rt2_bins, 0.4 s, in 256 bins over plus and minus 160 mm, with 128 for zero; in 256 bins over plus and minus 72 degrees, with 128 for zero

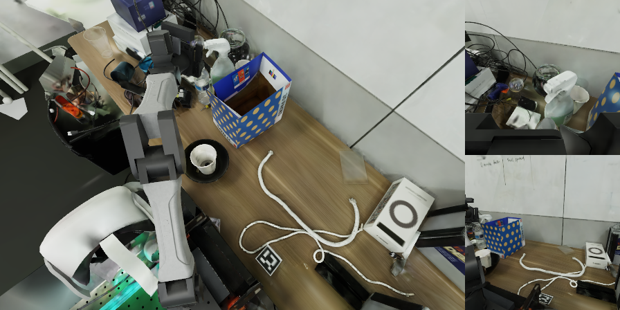R 416 552 221, 82 44 -37, 46 -89 -2, 56. Camera 136 2 784, 26 32 -91, 77 -63 0

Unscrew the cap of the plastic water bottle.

0 135 131 120 128 128 128 61
